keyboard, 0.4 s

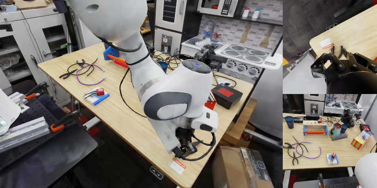R 126 518 319, 0 100 0, -38 0 93, 46. Camera 533, -1 63 78, 100 1 0

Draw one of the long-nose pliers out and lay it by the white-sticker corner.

> x41
